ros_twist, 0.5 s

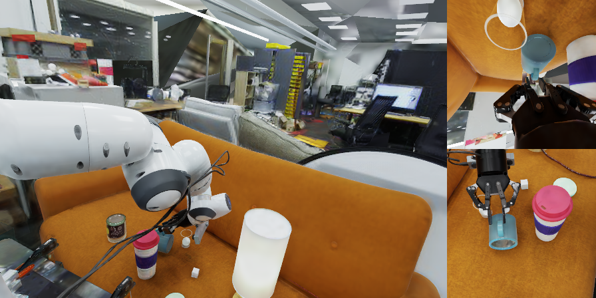R 597 81 109, -13 80 -58, -99 -15 2, 32. Camera -60 -426 791, 88 34 -34, 38 -92 8

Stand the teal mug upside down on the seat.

twist: {linear: {x: 0.000, y: 0.000, z: -0.001}, angular: {x: 0.00, y: 0.00, z: 0.01}}
gripper: {position: 0.000}
